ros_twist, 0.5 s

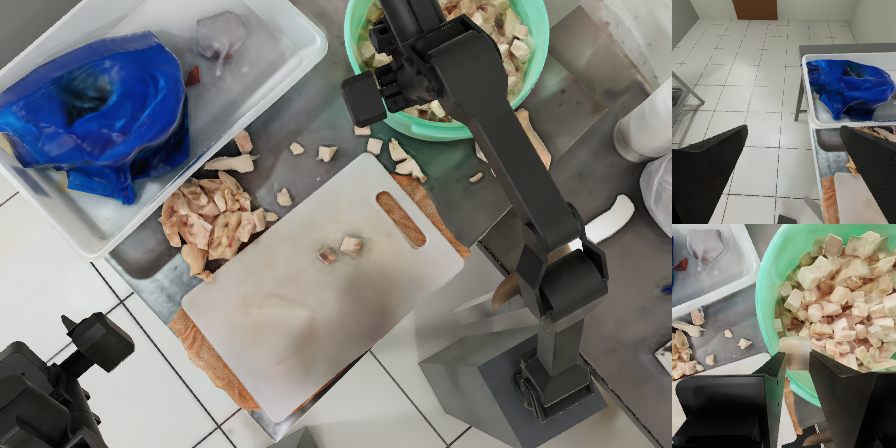R 450 -234 254, 32 -1 -95, -10 -99 -3, 18. L 348 307 340, 74 17 -65, 23 -97 0, 86. Camera 180 15 1226, 15 -8 -99, -48 -88 0

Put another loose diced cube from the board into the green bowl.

right_twist: {linear: {x: 0.076, y: -0.071, z: -0.105}, angular: {x: -0.02, y: 0.09, z: -0.01}}
right_gripper: {position: 0.015}
left_twist: {linear: {x: 0.000, y: 0.000, z: 0.000}, angular: {x: 0.00, y: 0.00, z: 0.00}}
left_gripper: {position: 0.086}
